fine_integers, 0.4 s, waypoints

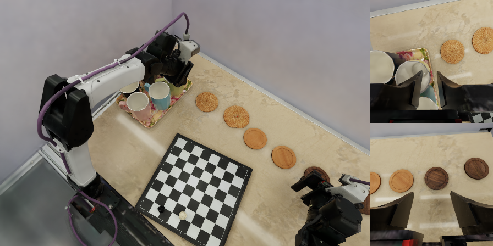R 466 -280 91, 89 -4 -46, -4 -100 0, 88. L 510 313 128, 67 -15 -72, -19 -98 2, 35. Camera 142 -1 762, 32 27 -91, 62 -78 -1
46597,-28009,9106,26584,-570,16244,8802,51044,31306,12838,28206,-2626,11272,3483

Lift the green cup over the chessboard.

46581,-28020,9093,26590,-562,16221,8860,51462,31528,10601,28107,-2669,11540,3406
